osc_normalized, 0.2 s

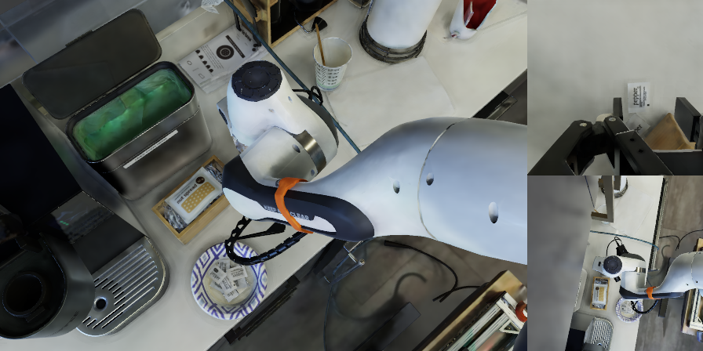R 599 41 60, 3 -1 -100, -67 74 -3, 52. Camera 335 209 837, 30 -20 -93, -59 -80 -2

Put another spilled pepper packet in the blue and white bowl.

[-0.001, 0.001, -0.117, -0.004, 0.012, -0.003, -0.17]
